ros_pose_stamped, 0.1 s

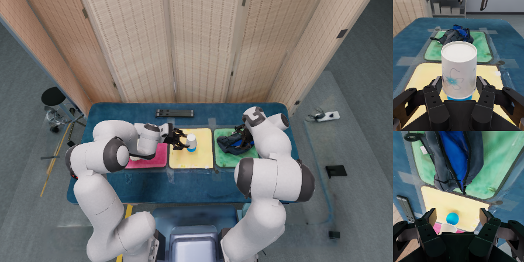R 510 -266 169, 15 53 -84, -96 -14 -26, 70. L 539 20 109, 6 -86 -51, -100 -6 0, 57. Camera -93 -24 1251, 53 -1 -85, -1 -100 1
right_pose: {position: {x: 0.5099, y: -0.2662, z: 0.1685}, orientation: {x: -0.746, y: 0.602, z: 0.111, w: 0.263}}
right_gripper: {position: 0.0704}
left_pose: {position: {x: 0.5386, y: 0.0204, z: 0.1086}, orientation: {x: 0.633, y: -0.593, z: 0.362, w: 0.340}}
left_gripper: {position: 0.0573}

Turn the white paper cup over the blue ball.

right_gripper: {position: 0.0702}
left_pose: {position: {x: 0.5371, y: 0.0203, z: 0.1051}, orientation: {x: 0.632, y: -0.595, z: 0.362, w: 0.341}}
